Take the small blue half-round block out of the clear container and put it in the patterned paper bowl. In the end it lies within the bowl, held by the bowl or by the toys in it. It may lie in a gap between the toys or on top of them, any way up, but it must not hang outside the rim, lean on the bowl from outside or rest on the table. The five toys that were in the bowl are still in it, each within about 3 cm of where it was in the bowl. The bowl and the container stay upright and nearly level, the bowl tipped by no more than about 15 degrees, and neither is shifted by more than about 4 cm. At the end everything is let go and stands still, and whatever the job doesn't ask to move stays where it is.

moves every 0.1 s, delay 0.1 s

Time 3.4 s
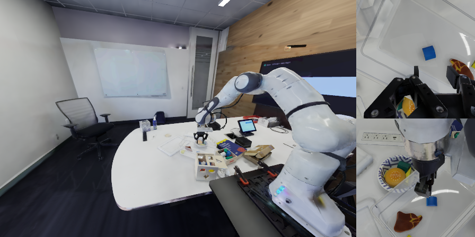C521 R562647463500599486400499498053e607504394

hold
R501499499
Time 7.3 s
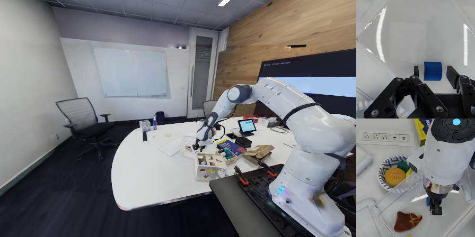C521 R560672459500600500406500467053e601518397

hold
hold
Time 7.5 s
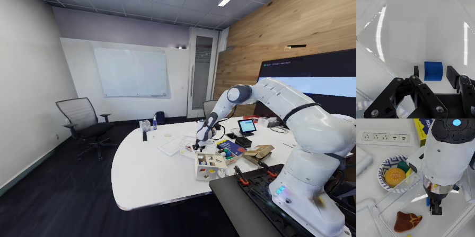C521 R560672459500600500406500467053e601519397

hold
hold
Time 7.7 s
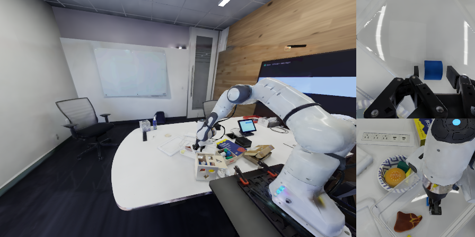C521 R560672459500600500406500467053e601519397

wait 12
R500499499499501500460
R500499499499500500460
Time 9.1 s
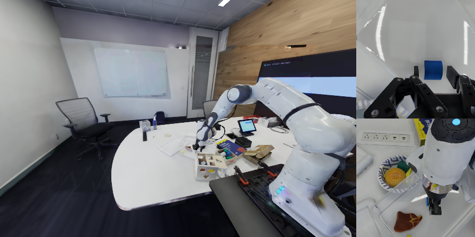C521 R560672459500600500406500467053e601519397

R500499499499500500460
R500499499500500500460
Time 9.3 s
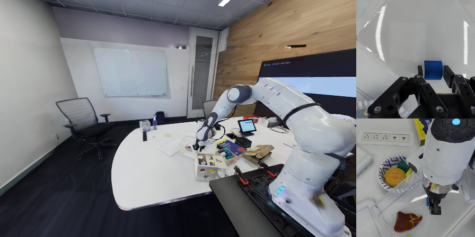C521 R560672459500600500405500468036e601519397

R500499499500500500469
R501499498499500500471
